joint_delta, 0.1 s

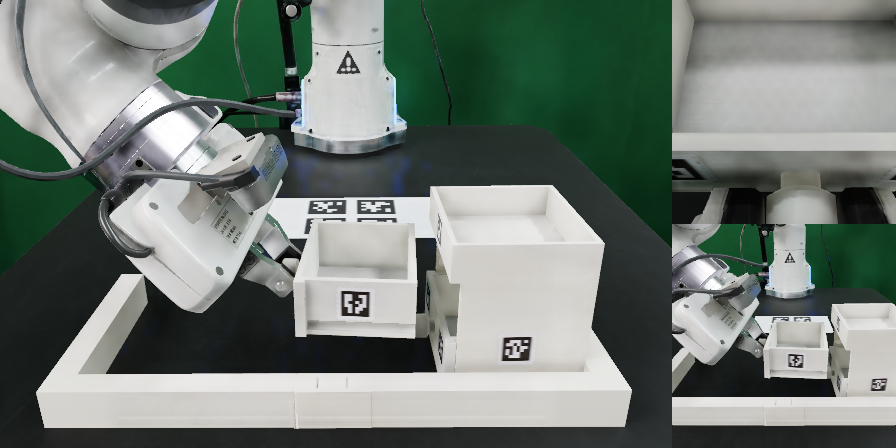R joints -14 40 -4 -107 58 119 81, 582 -69 77, 8 72 -69, 99 -11 0, 18. Camera 1018 -33 296, -92 1 -39, 2 100 -2

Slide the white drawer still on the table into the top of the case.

R504499505494503508500482
